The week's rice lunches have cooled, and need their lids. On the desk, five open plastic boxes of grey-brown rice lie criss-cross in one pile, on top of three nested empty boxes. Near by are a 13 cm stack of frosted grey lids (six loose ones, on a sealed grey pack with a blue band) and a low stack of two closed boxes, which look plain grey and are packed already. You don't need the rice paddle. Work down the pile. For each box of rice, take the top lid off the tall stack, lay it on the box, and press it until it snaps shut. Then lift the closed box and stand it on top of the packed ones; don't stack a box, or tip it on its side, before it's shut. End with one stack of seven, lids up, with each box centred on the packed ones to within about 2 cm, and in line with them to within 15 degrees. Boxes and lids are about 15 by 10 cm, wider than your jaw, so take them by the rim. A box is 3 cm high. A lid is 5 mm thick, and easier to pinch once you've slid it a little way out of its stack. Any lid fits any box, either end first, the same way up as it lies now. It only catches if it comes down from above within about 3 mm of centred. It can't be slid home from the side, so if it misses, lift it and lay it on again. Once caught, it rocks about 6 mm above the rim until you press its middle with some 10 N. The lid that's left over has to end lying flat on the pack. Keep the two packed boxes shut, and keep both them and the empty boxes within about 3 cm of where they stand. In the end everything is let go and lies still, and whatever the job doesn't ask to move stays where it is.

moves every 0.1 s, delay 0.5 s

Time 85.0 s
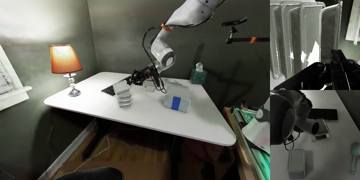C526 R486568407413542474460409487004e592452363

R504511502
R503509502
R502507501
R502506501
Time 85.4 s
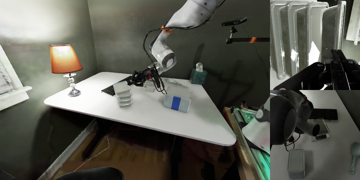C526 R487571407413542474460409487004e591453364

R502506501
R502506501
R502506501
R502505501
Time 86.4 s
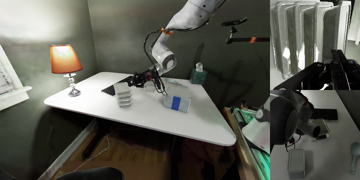C526 R487573407413542474460409487004e591454365

hold
hold
hold
hold
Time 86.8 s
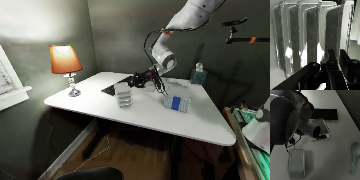C526 R488574408414543474459410487015e591454365

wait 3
R509497502
R517494505
R526486503502495495500
R527480499504490489500
R529481496505489485505
R532487495505490486505
R528497495503493491500
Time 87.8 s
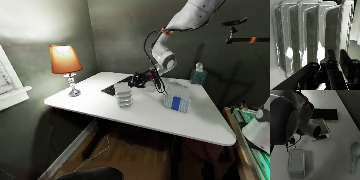C526 R491573409414543474459410487014e592452364

R528495496503494493511
R531495495505493492511
R532494494505493491510
R530494495505493491511
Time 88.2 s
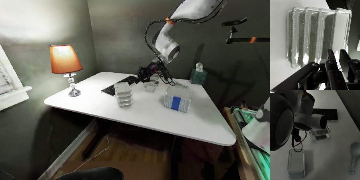C526 R503566408427559466447419474019e598446359

R533499494505492491511
R534499495505493492510
R534496495506494493514
R534498493506493492510
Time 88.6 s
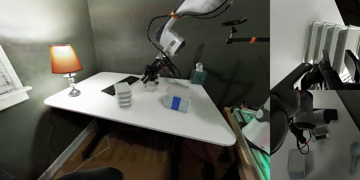C526 R515564407437568463442427464030e603441355

R533499494506493491509
R533500494506493492500
R535501495507492492500
R533501494507493493500
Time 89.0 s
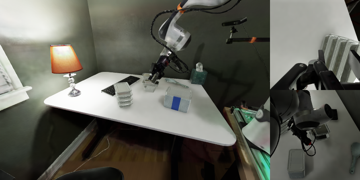C526 R528563406450578462439437453042e608437350

R532501494508493493509
R534503494508492493509
R531504494507494493507
R530504495508493494500
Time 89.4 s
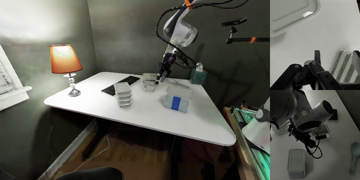C526 R542564404464586465438449440051e613434345

R531507495510491493500
R526507495508493494500
R521507496507494495500
R518508498507493496500
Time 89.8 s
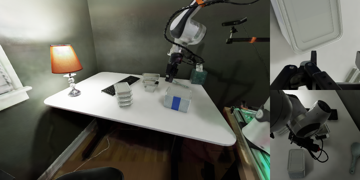C526 R555565402476593471440463429060e619431339

R519510497508494495500
R511506496505497497500
R504506498504498498500
R502508500503498499500
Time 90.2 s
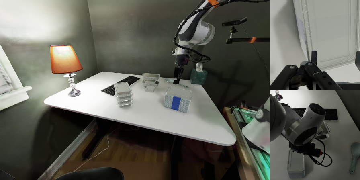C526 R565567401487597480446476419060e624430334

R503511500503497499500
R503509499502498499500
R502507500502498499500
R501507499
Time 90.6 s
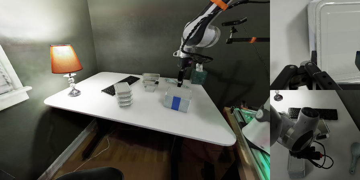C526 R570570400493599487451485414060e625429333

R500508499
R500506500
R500503500
hold
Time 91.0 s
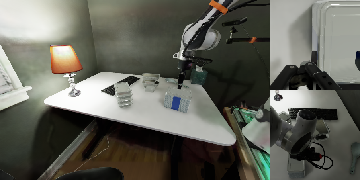C526 R571573400495599490453489412060e624430334

hold
hold
R498500496500501501500
R497501493
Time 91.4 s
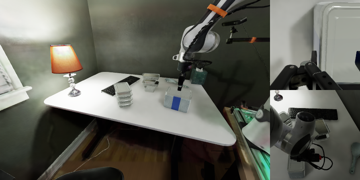C526 R572576400496599490454490412060e623430335

R495500490
R493500489
R493499488
R494500488
R497500493
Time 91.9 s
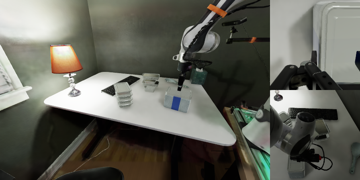C526 R571576399495599490453489412060e623430335

R499500498
R500496501
R501492502
R501480500505501497500
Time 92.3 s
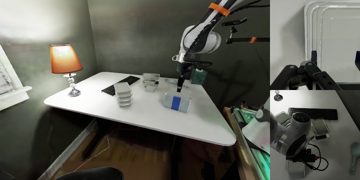C526 R569576395495599490453489412060e623430333

R501472498510501493500
R500470493515500491500
R500474491516500490500
R500480492516501490500
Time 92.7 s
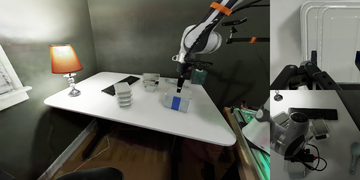C526 R568575395495599491453489412060e625429330

R499482491516501490500
R498486491516500491490
R498488491516500491490
R498490490516501491484
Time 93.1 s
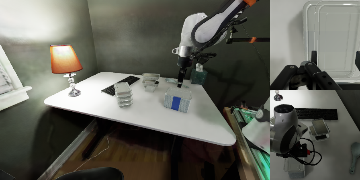C526 R568563393505600509453510412060e631428320

R498489491517501491492
R497490491517500491486
R496492491516500491492
R497496495510501495494e495499502
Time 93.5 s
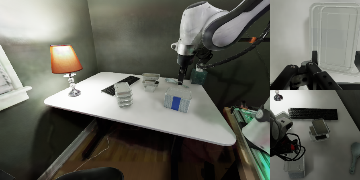C526 R566557389517594531456535417050e634429310

R497497496509501495492e493499507
R498497497510500494492
R496496494511500494493
R497497494510500495500
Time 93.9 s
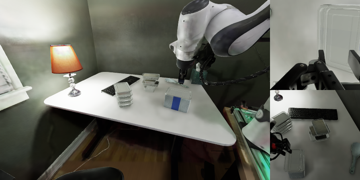C526 R565553385528581551462558428034e632430305

R498497497511500494500
R497498495511500495500
R496498496512500494488
R497497498514500492488
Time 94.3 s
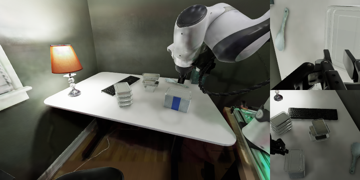C526 R564552382534571561466570437026e628430306

R497499499510500495490
R497501500503501499500
R499498503
hold
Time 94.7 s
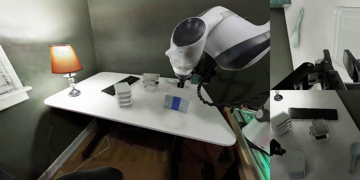C526 R564550380539558571473581448024e622430310

hold
hold
hold
R495509493507500496500
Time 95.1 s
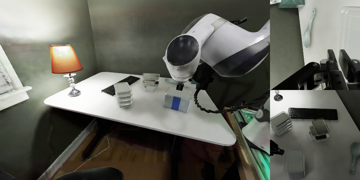C526 R563550380542550575476586456014e616430316

R490518485514500492500
R485530484516500492500
R485532492515501493500
R490520498510500495500
R491520496511500494500
R493521499512500494500
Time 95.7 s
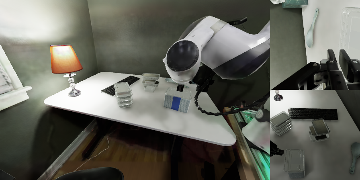C526 R562553376544540580482592464014e608434324

R495525500511500494500
R498521504509500495500
R499508510508500496500
R501510510508500496500
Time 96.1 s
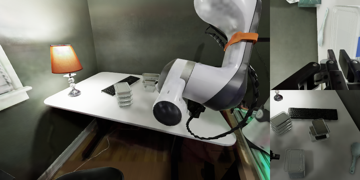C526 R558563374547523585490597480014e582451347

R501513506507500497500
R500504507503500499500
R500499507
R503498508
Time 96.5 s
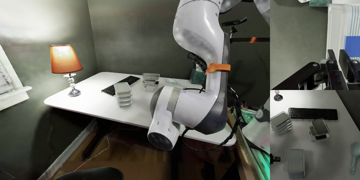C526 R558571375549506587498600494014e569465349

R503500508
R503501509
R503500508
R502500505
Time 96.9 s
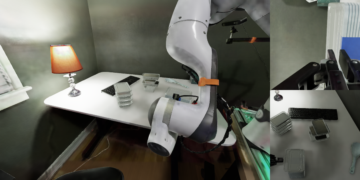C526 R559574377549500587501600500014e565470349

R500500502
hold
hold
hold
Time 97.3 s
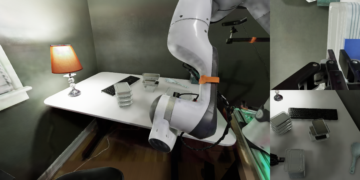C526 R560574380549500587501600500014e567469350

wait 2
R500500501500500500486
R500500500500500500486
R500499500500500500488
hold
R499492502
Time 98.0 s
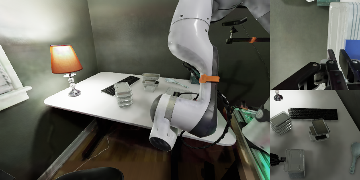C526 R561574380548500588501600499014e567468350

R499486503498499501500
R495479514495498503499
R492477524492496504499
R489480533493496503499
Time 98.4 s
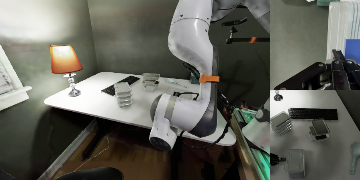C526 R560574380548500588501600499001e568467350

R490485532494497503499
R488488529494497502499
R492492517496498501499
R493491519497498502499
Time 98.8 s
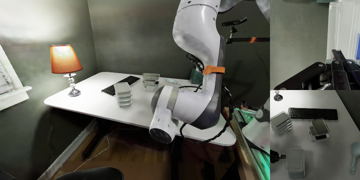C526 R558567386546507589497600494002e574459350

R491492523497497502499
R487488534495497502499
R493491524496498501499
R491494519496498502499
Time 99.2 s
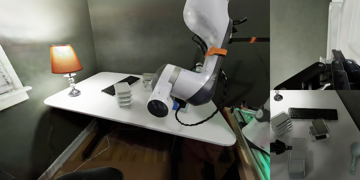C526 R553561398542516589494599485002e585449350

R489492523496498502499
R487488534495498502499
R492493524496498501499
R490495520496498501499
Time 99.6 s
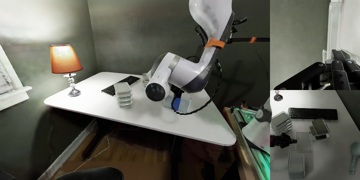C526 R549557408539522590492598480002e591445349

R488492524496498502499
R486488535495498503499
R492494524496498502499
R492495520496498501499
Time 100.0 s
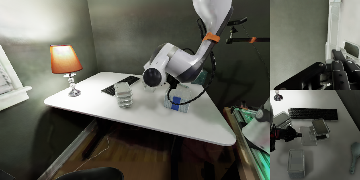C526 R545554418536528589491596474002e596442349

R489493523496497501499
R487490532495497502499
R491495525496498502499
R492497516496498501499
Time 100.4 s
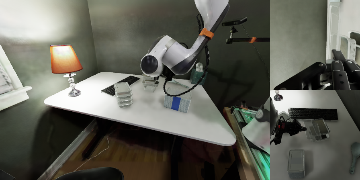C526 R540551429532534588489594467002e599441350

R492497513495498501499
R494497515495499502499
R497497512496499501499
R497498507497499500499
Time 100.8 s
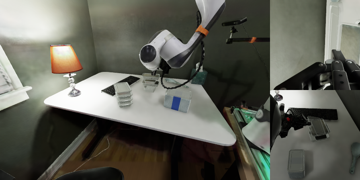C526 R536548439528540587488592461002e602440352

R497499506498499501499
R498499507498499501499
R498499506498499501499
R497498507498500501499
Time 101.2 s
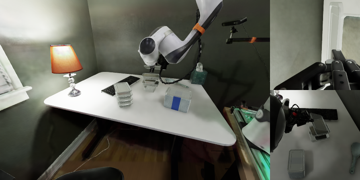C526 R533546444525546585488589456002e603440353

R497498506498500500499
R499501503
hold
hold
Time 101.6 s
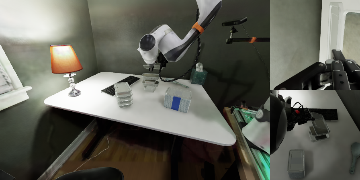C526 R532546447523548584488588453002e604440354

hold
hold
R498511501507499499499
R496521502514499497499
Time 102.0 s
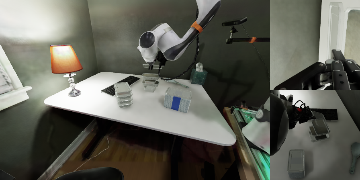C526 R532545448523550584488587452002e603441355

R495530501518498496499
R495527501517498496499
R496520504517498496499
R497521503516499497499
R497520501512499498499
R497517501508499498499
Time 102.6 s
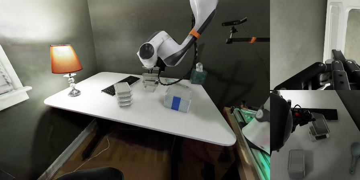C526 R531553448523535591492593465002e598446359

R499510502504499499499
R499510501
R499505500
hold
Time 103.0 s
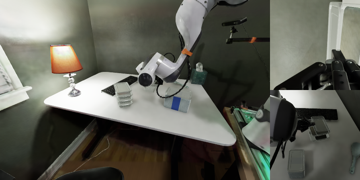C526 R530563448522514596498599486002e588457365

R499498501501500500514
R499497501501500500506
R498498495500500500505
R497501488
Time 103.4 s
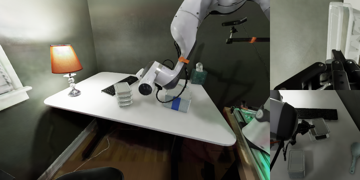C526 R530567449522511597499599489002e584462367

R499493488495500501500
R500483492491500502500
R502479504485500504500
R505481511482500504500
